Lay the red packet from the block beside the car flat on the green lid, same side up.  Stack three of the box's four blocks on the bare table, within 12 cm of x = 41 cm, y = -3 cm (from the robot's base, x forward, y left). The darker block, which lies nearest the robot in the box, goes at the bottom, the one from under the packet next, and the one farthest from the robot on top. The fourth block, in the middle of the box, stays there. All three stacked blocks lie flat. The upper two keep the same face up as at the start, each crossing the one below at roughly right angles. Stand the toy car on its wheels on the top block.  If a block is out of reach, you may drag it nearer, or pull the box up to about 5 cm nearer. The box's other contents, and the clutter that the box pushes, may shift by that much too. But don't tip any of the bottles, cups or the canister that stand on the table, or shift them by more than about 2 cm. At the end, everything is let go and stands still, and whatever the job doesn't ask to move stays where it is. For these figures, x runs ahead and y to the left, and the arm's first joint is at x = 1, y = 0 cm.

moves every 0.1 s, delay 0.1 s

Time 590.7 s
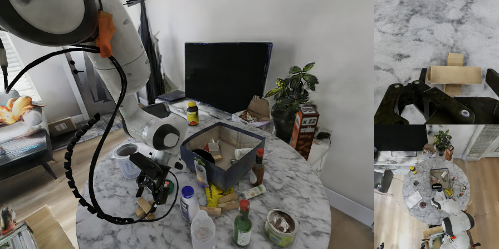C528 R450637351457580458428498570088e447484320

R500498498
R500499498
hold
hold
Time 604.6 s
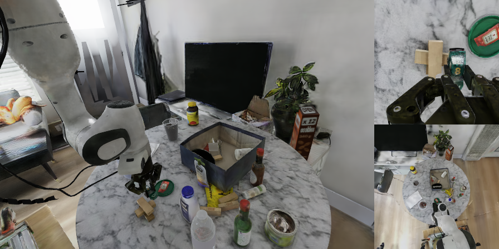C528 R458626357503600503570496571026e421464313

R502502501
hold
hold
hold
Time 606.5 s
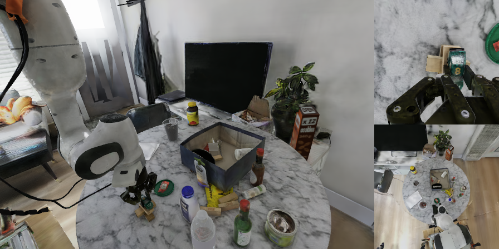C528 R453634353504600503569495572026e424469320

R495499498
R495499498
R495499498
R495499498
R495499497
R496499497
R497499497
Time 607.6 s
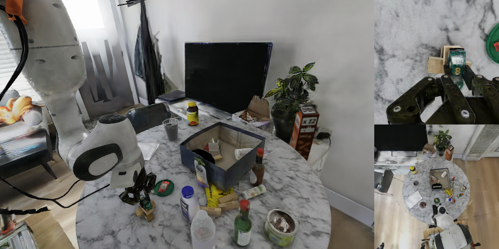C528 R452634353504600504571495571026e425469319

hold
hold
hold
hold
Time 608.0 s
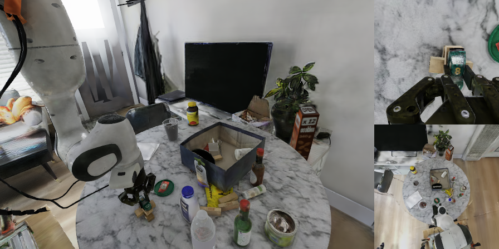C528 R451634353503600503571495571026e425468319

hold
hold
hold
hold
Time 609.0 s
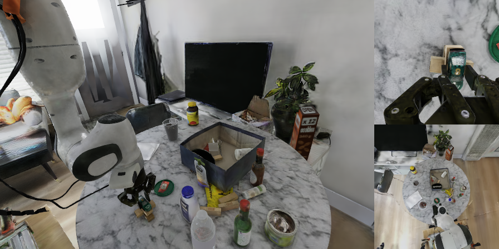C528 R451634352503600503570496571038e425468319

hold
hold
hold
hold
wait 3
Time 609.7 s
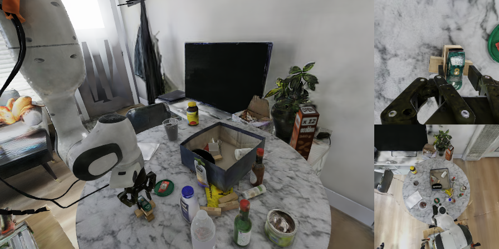C528 R452634353503600503571496571042e425468318

R500496500
R499491499
R498482497
R496474496499500501500
R491460492499501501500
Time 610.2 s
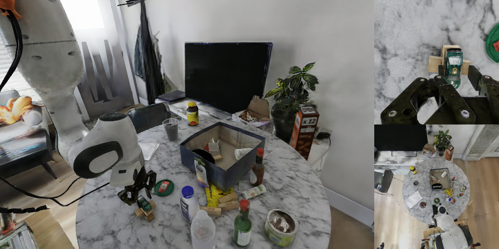C528 R452632353502600503571496571042e423466316

R485448488499502502500
R484437486499504501500
R484430486500505500500
R495447495502502498500
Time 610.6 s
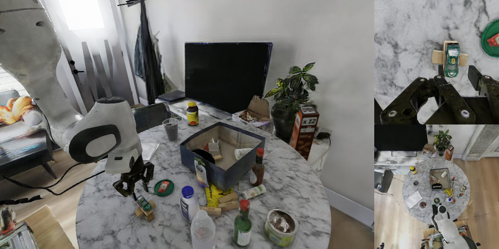C528 R451620352500600500572500570042e415459305

R505466505504497497500
R505485506504497497500
R502498503502497499500
R499504500
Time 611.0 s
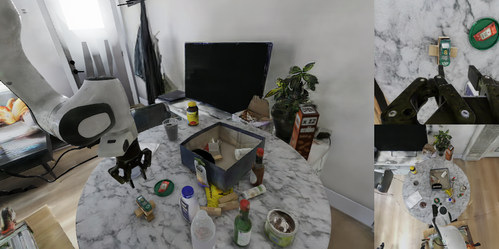C528 R452608353503600503572496569042e408454292

R499504500
R499504500
R499504500
R499504500
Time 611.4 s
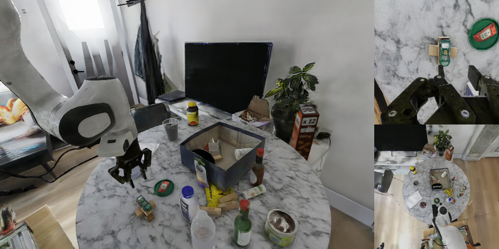C528 R452608353503600503571496570042e408454292

R499504500
R500504501
R500503501
R500502501
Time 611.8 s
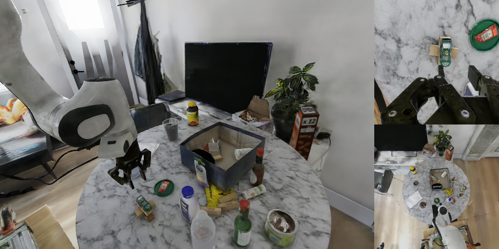C528 R451609353503600503570496571042e408454292

hold
hold
hold
hold
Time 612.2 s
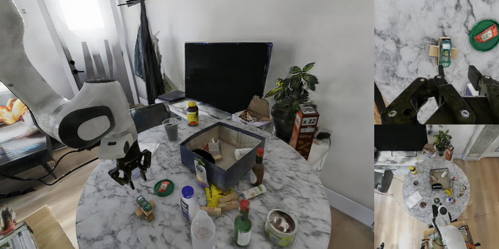C528 R452609353503600503570496571042e408455293

hold
hold
hold
hold
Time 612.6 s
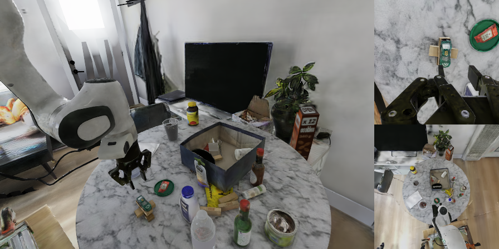C528 R452609353503600503571496571042e408455293

hold
hold
hold
hold
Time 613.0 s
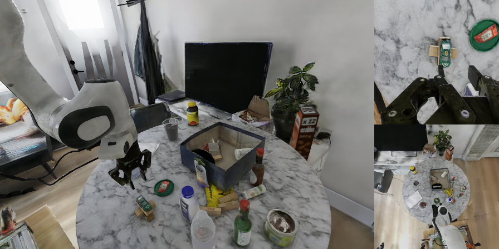C528 R452609353503600503571496571042e408455293

hold
hold
hold
hold
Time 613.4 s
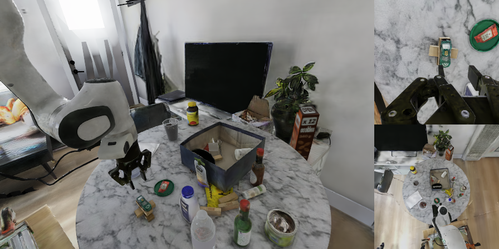C528 R452609353503600503571496571042e408455293

done
